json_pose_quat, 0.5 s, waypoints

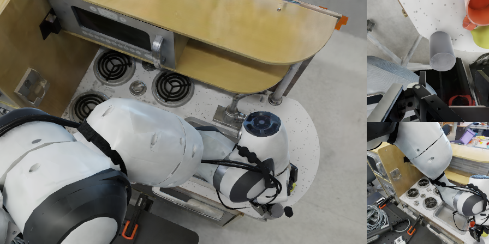R 509 -420 107, -15 -35 -92, 92 -39 0, 68. Camera 286 -261 1081, 31 14 -94, 42 -91 0
{"arm": {"position": [0.509, -0.420, 0.107], "rotation": [0.107, 0.817, 0.542, -0.164], "gripper": 0.068}}

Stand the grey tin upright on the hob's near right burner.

{"arm": {"position": [0.500, -0.427, 0.064], "rotation": [0.093, 0.827, 0.535, -0.143]}}
